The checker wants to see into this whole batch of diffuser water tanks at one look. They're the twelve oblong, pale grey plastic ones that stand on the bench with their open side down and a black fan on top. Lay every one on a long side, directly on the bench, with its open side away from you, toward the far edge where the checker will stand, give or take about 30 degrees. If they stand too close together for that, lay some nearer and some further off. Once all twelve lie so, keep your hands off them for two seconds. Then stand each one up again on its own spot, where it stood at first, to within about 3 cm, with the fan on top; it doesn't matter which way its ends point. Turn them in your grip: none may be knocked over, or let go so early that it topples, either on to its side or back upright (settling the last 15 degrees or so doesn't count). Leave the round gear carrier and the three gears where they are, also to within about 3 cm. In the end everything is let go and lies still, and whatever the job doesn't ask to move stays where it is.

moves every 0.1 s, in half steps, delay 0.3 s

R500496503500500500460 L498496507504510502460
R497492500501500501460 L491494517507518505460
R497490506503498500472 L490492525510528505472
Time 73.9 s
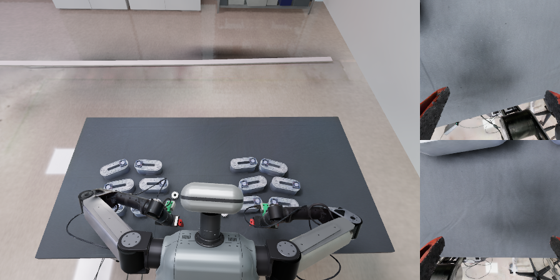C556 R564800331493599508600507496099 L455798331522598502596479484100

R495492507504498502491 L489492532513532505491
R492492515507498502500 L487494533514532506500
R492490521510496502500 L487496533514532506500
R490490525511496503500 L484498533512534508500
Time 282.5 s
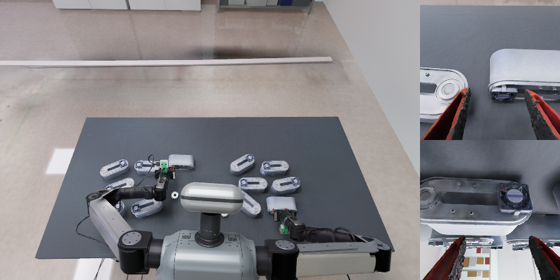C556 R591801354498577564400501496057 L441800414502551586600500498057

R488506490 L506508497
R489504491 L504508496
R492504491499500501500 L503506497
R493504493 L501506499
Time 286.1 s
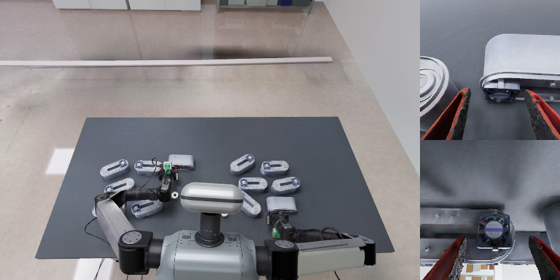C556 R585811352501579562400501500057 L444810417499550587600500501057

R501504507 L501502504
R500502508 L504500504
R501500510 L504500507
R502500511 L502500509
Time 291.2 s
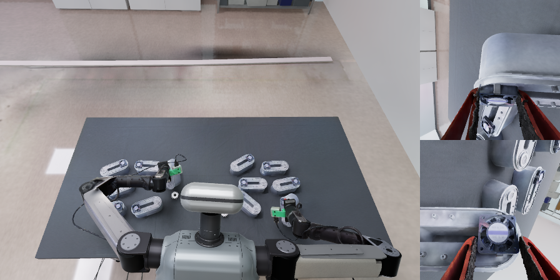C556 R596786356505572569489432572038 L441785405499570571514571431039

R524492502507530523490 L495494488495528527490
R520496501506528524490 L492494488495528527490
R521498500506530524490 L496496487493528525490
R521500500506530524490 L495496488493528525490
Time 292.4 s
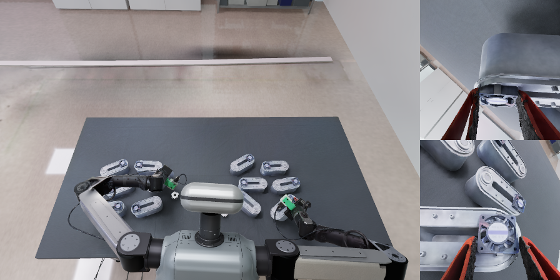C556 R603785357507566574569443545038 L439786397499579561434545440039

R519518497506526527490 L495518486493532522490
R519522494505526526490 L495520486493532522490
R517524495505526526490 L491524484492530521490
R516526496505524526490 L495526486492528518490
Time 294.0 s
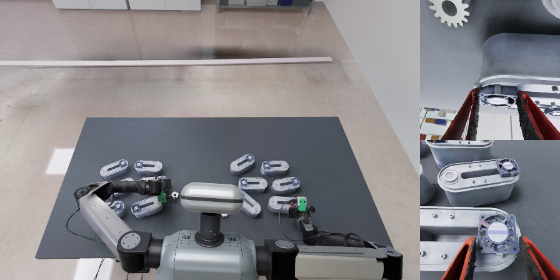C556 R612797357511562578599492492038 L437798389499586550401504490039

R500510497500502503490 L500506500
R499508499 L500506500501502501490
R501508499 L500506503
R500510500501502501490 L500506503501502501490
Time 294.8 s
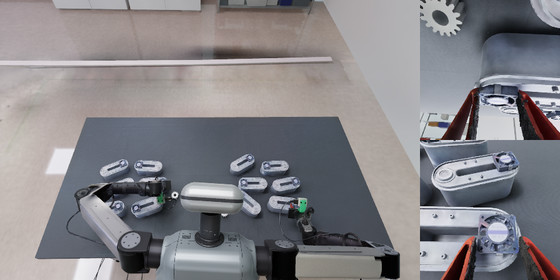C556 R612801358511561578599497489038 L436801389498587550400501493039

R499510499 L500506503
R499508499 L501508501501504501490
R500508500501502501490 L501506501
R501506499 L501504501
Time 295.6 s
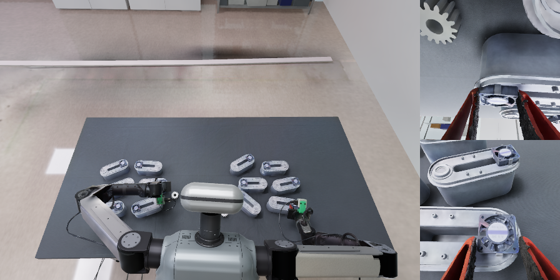C556 R612803357511561578599500487038 L436804388498587550400500496039

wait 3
R500500500500500500533 L500500500500500500532
R500500500500500500533 L500500500500500500532
R500500500500500500528 L500502500500500500528
R500500500500500500509 L500502500499500499508
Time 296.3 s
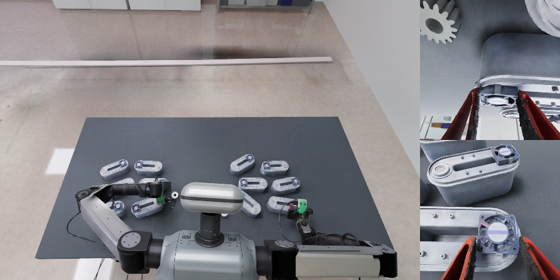C556 R612804357511561578599499487040 L436804389498587550400500496040

R500500500
hold
hold
R499480499 L499478499
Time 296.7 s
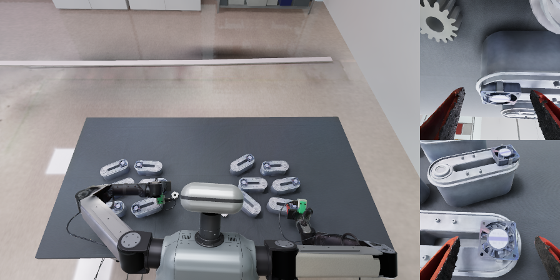C556 R613804357511561578599499487069 L436804389498586550400500496069

R501458499 L499458499
R500438500 L501438501
R508428503 L500434503
R507424505 L498432504
R508424506 L497432503
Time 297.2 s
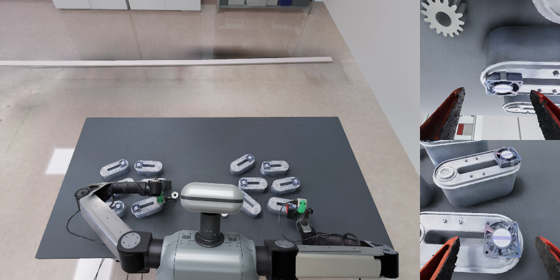C556 R611800357511562578599500486070 L437799389499587550400501497069

R508446506 L499456501
R508470506 L499480501
R503490503
R499496501 L499502496
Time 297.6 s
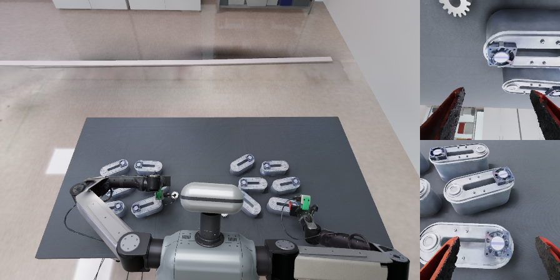C556 R612789357511562578599500486070 L437787390499586550400501497069

R499496499 L499502496
hold
hold
hold
hold
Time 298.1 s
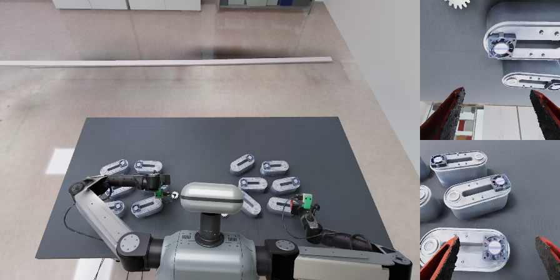C556 R613787357511561578599500486070 L437785390499586551400501497069

hold
hold
hold
hold
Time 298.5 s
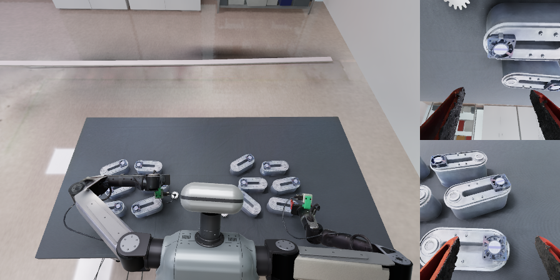C556 R613786357511561578599499486070 L437785390499586551400501497069

hold
hold
hold
hold
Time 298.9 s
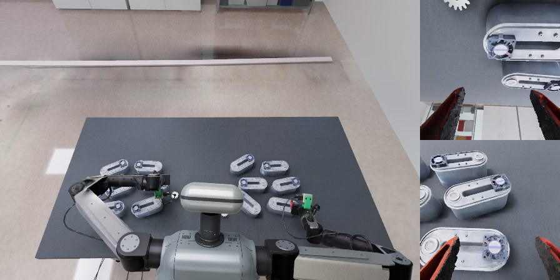C556 R613786357511561578599500486070 L437785390499586551400501497069

hold
hold
hold
hold
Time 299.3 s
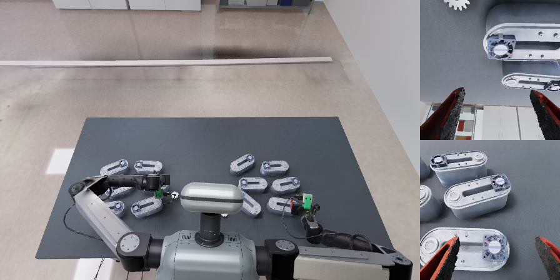C556 R613786357511561578599499486070 L437785390499586551400501497069

done
